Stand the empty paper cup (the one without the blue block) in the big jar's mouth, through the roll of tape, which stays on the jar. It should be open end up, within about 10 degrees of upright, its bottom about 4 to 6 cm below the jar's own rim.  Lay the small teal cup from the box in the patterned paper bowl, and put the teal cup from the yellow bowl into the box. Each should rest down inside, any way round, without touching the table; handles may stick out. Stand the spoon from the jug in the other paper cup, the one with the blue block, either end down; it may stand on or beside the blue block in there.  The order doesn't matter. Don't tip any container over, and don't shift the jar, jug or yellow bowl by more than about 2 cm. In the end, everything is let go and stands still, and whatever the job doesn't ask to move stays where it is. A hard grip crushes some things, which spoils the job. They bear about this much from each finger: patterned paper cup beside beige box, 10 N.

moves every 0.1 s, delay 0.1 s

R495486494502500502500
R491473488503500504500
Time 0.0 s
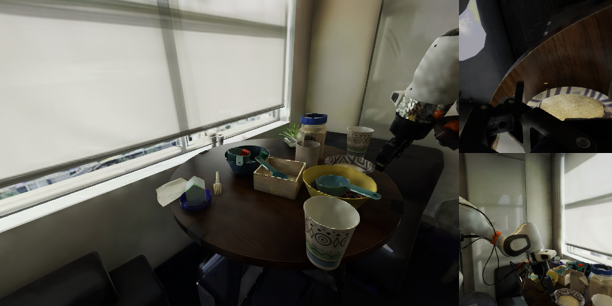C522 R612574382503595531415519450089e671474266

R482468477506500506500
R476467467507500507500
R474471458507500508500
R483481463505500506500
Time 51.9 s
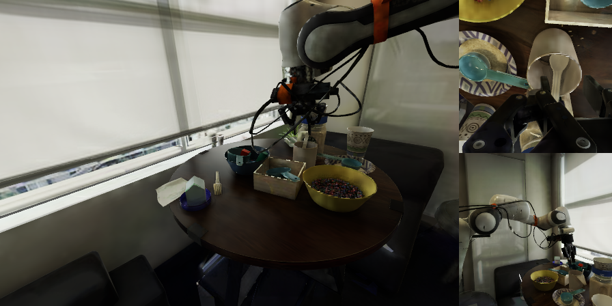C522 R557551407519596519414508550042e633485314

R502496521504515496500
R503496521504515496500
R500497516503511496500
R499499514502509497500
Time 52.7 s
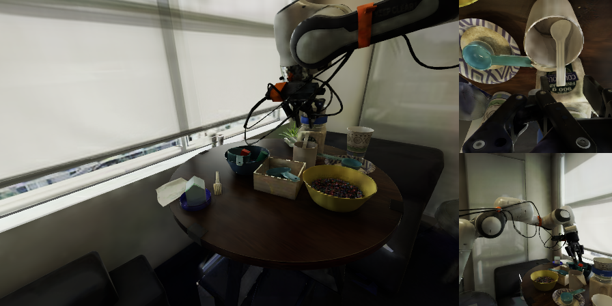C522 R562548415527594521427506568042e629488318

R498500511502507497500
R498500510501506497500
R496501507501505497500
R495502505500503497500
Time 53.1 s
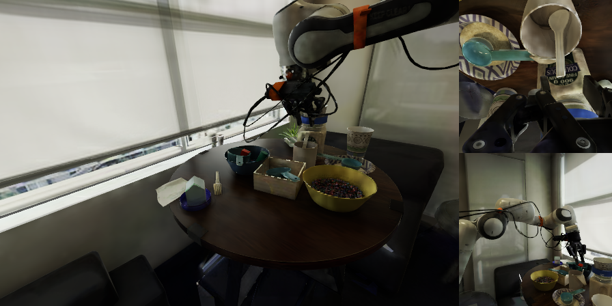C522 R563547417530593522432505573042e628489319

R494503504499502498500
R494503503
R495503503
R495503502
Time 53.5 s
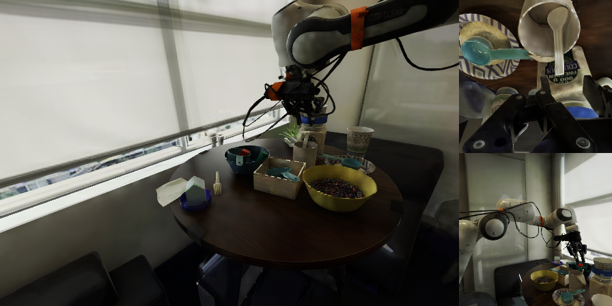C522 R563547418531593521433505574042e627490320

R494502503
R494499503
R496497503
R498495502
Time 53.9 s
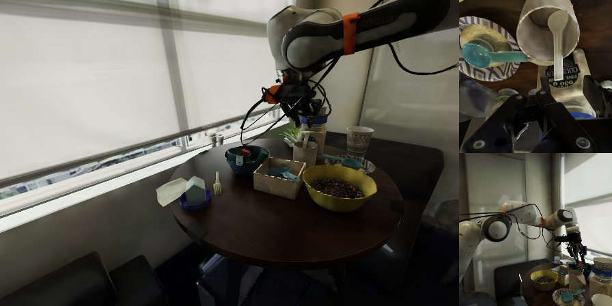C522 R562548418532592520434507574042e625492321

R500496501
R501498500
hold
R501501498
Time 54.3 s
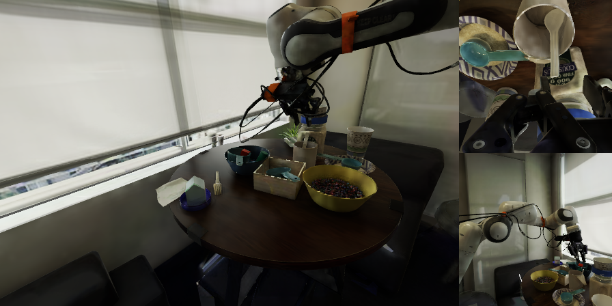C522 R561547419532593520434506575042e625493321

R501501498
R501501498
R501501498
R501501498
R501501498
R501501498
R501501498
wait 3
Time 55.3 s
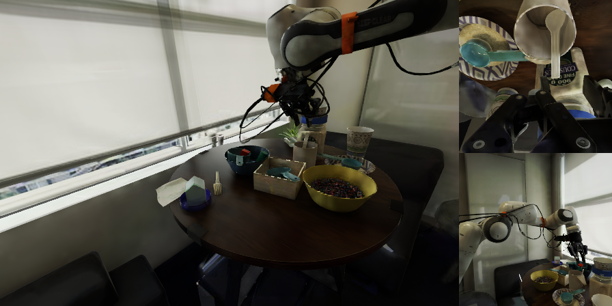C522 R562548419532592520434507575042e625493321

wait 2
R503501500499494505500
R504505501497488510500
R508507501496484513500
R512508500495483515500
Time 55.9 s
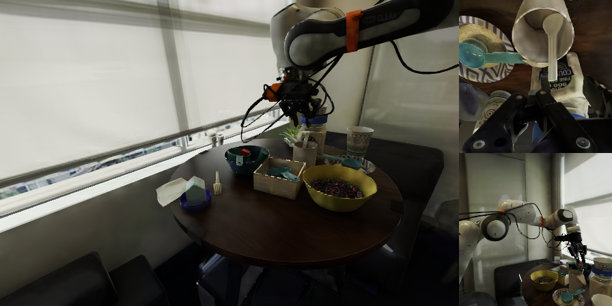C522 R561549419526594521428505569042e628491320

R513508498494482516500
R511509496494481516500
R509510495495482515500
R506511496496482514500
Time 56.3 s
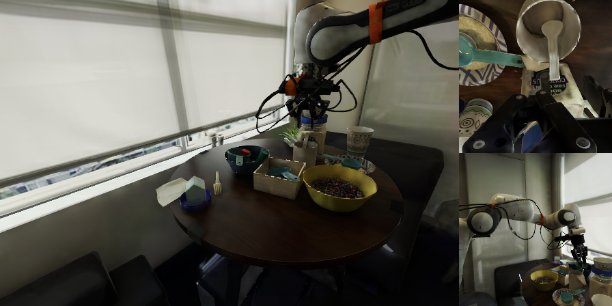C522 R564551420507598517417496555042e637485316

R503517497498488510500
R501523499499493506500
R498524500500497503500
R495523500
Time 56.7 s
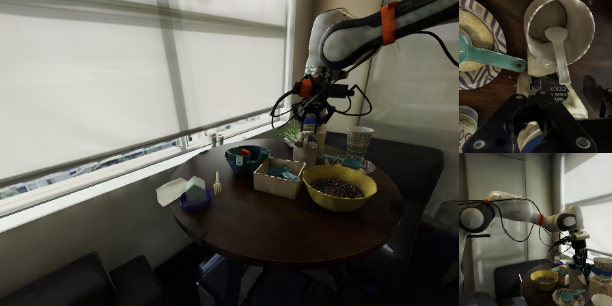C522 R567556420496599515411490545042e641482314

R495514501
R495507502
R495502503
R495500504
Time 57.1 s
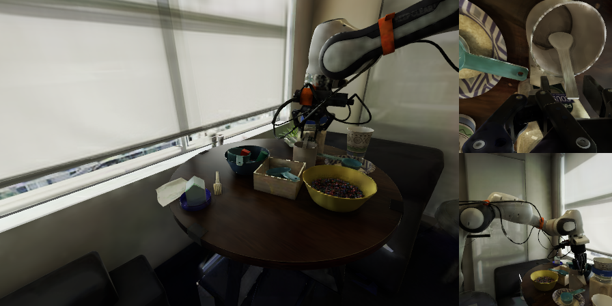C522 R567561419496599514411490545042e641482314

R496499504500499502460
R497500503500500501460
R497500503500500501462
R497501502500500501472
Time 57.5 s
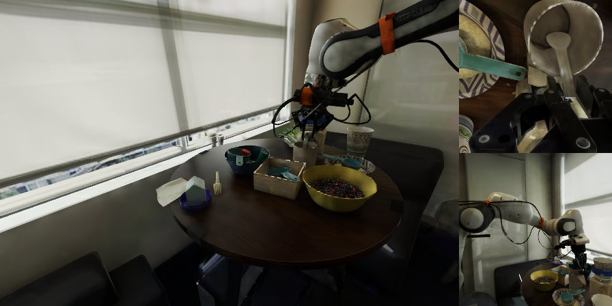C522 R566560420495599515411489544024e642482314

R497501502500500501482
R499502501500500500489
R499502501500500500489
R499501501500500500489
R499501501
R499501501
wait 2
R497486498
R496471494
R494452489501500498490
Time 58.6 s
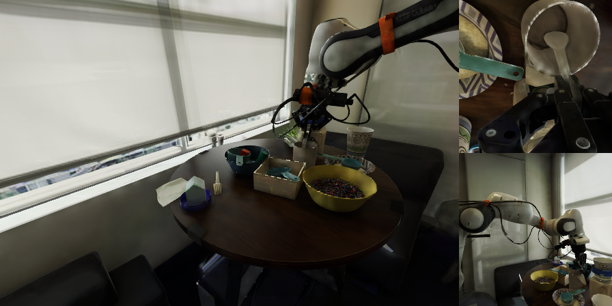C522 R565559420494599515411488544011e642482314

R494438484501500496490
R496433481506501490490
R499434482511501485490
R501441483514502481490
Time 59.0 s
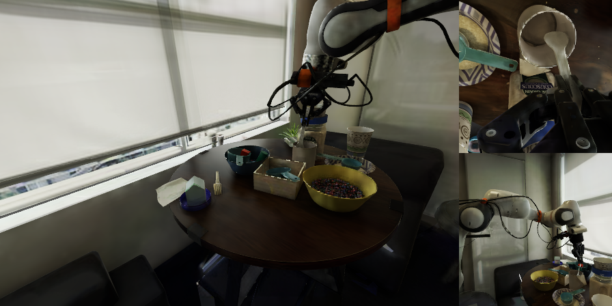C522 R562545417497598518410489542011e641481312

R502446485515503480490
R504462490511504486490
R506476495507504492490
R509486500504504495490
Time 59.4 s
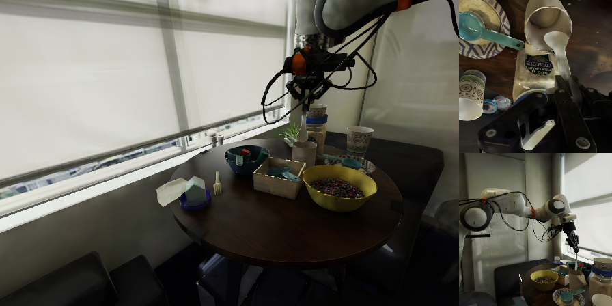C522 R560532413511595530408498540011e638481309

R511491502502504496490
R510491501502504497490
R508491501502504497490
R506492501502503498490
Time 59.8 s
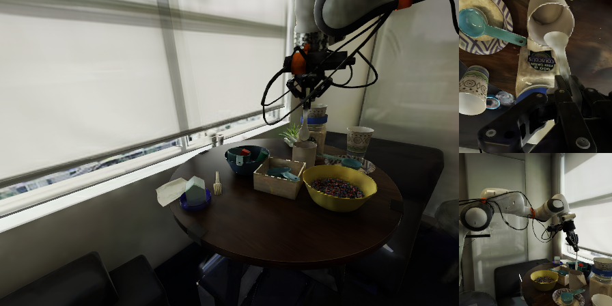C522 R561530413514594531409500541011e638481309

R503495500
R501498499
hold
hold
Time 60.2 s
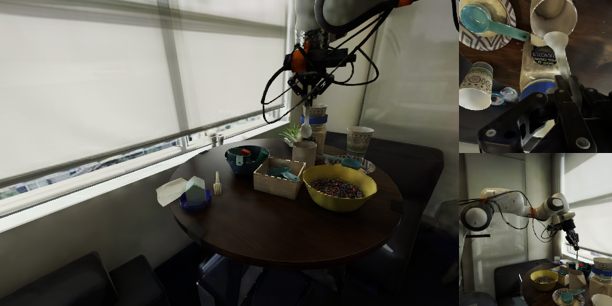C522 R562529413515593532410500543011e638481309

hold
hold
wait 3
R513499498500502500490
R527498496500504500490
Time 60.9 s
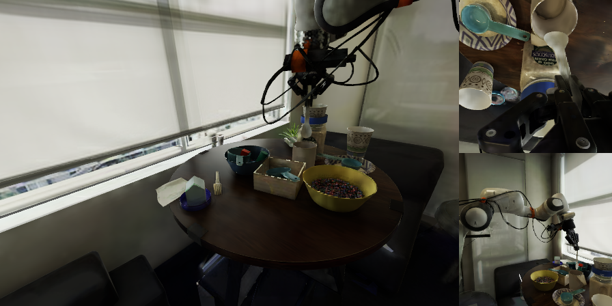C522 R562529413516593532410500543011e638481308

R541497495500506500490
R550496492499507500490
R552497490499507501490
R552498492499507502490
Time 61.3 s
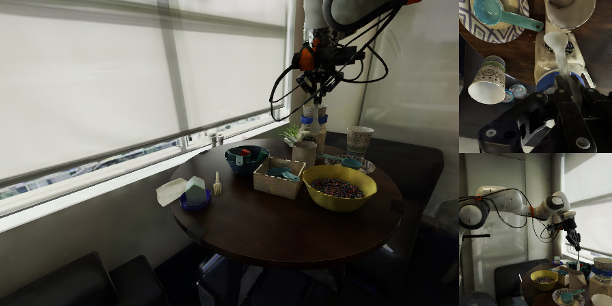C522 R572527415519593532413501549011e641479306

R551500494499507502490
R547501497499507503490
R543501505499506503490
R540501512499506503490
